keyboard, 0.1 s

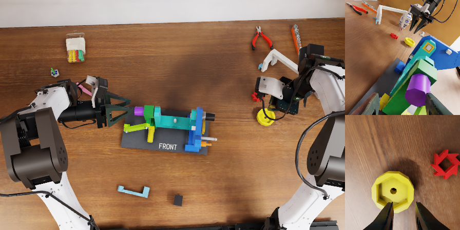R 319 829 356, -23 97 3, 27 3 96, 22. L -126 779 331, 98 14 17, 21 -49 -85, 45. Camera 906, 1 93 36, 100 -1 0

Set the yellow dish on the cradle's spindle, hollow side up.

R> d2 f1 w1 l1 x1 L> x1
